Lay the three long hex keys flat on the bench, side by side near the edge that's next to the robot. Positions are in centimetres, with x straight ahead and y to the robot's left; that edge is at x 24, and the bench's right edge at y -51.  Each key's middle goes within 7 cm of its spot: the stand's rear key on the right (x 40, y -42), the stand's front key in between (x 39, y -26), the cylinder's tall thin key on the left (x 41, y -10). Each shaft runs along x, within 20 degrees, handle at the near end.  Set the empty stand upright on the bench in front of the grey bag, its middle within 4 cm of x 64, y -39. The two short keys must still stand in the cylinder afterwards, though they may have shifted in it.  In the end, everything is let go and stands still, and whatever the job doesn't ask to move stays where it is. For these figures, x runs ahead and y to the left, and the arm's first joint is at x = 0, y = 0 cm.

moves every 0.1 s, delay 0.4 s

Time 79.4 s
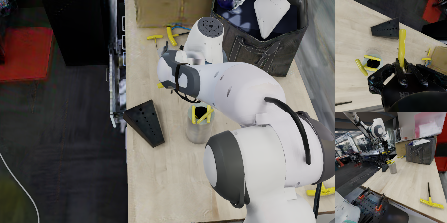C556 R511731437482594530469466589018e540626310

R553493469514505499490
R553496468513505499490
R553498467512505498490
R553500468511505498490
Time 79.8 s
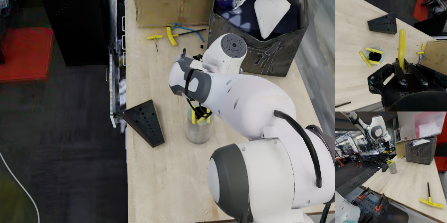C556 R522729434479589541474454585018e541622302

R552503467509504497490
R552506466508504497490
R551508466507504497490
R549511464505503497490
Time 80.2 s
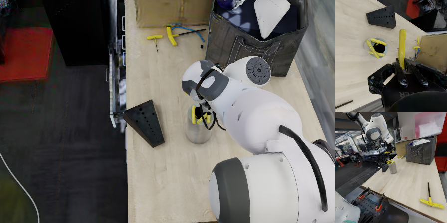C556 R536729427478582553479443580018e541620294

R547514463504503496490
R545516462503502497490
R534512468502502498490
R533512468
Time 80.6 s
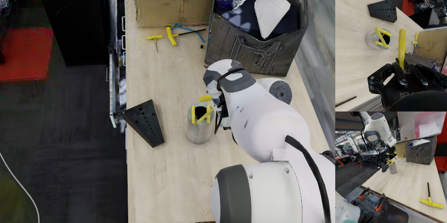C556 R547731421479578559482438576018e541619291

R534513467
R538516463502501499490
R533513467
R534514466
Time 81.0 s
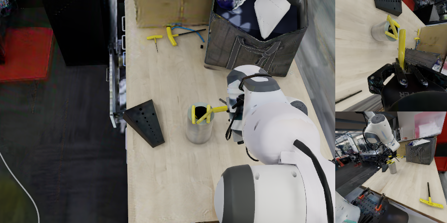C556 R558736413481577561482436575018e543619290

R535515465
R537518462
R531515466501502499490
R532517466
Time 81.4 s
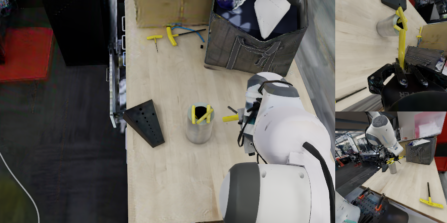C556 R567742406481576562482435574018e545619289

R533519465
R536522462501502499490
R531520467
R532522466
